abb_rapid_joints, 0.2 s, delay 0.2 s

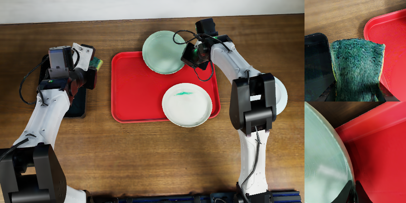R joints 10 136 107 -40 -14 39, 528 -116 31, 30 30 -90, -35 -85 -40, 3. L joints 2 95 65 -20 12 15, 440 234 143, 63 -18 -76, -28 -96 0, 35. Camera 24 33 901, 36 -1 -93, -4 -100 -1
T_ROB_R: MoveAbsJ [9.7,136.2,107.3,-40.0,-14.3,38.9], vmax, fine, tool0;
T_ROB_R: g_MoveTo 3.5;
T_ROB_L: MoveAbsJ [2.3,95.1,65.3,-20.4,11.8,15.5], vmax, fine, tool0;
T_ROB_L: g_MoveTo 35.4;

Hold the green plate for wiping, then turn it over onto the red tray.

T_ROB_R: g_MoveTo 0.0;
T_ROB_L: MoveAbsJ [15.8,90.1,59.7,-24.9,20.2,27.5], vmax, fine, tool0;
T_ROB_L: g_MoveTo 28.5;
